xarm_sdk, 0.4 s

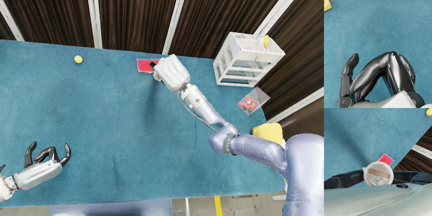R 556 -132 222, 43 30 -85, 54 67 50, 35, tips -6 96 114, -21 127 137, -23 80 86, -37 79 74, -49 78 59. L 320 200 122, 78 18 -60, 5 -97 -22, 75, tips 29 80 127, 43 143 136, 40 80 83, 47 80 63, 64 78 55. Camera 134 -27 753, 47 -18 -86, -3 -98 19
right.set_servo_cartesian([555.5, -131.8, 222.3, 149.4, 7.3, 136.7])
right.set_gripper_position(286)
right.move_thumb(-6.1, 95.8, 113.6)
right.move_index(-20.5, 126.8, 137.3)
right.move_middle(-22.8, 80.4, 85.7)
right.move_ring(-37.3, 78.7, 74.5)
right.move_little(-48.8, 78.2, 59.4)
left.set_servo_cartesian([320.3, 199.6, 121.8, -159.9, -50.5, -12.6])
left.set_gripper_position(628)
left.move_thumb(29.5, 80.2, 126.6)
left.move_index(43.4, 143.1, 136.2)
left.move_middle(40.0, 80.0, 82.6)
left.move_ring(47.4, 79.6, 62.6)
left.move_little(64.2, 77.9, 55.5)

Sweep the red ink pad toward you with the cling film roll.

right.set_servo_cartesian([634.6, -73.1, 258.1, 145.0, -9.2, 121.8])
right.set_gripper_position(0)
right.move_thumb(-6.1, 95.7, 113.6)
right.move_index(-20.5, 126.7, 137.2)
left.set_servo_cartesian([320.3, 199.6, 121.6, -159.8, -50.5, -12.7])
left.set_gripper_position(604)
left.move_index(43.4, 143.3, 136.2)
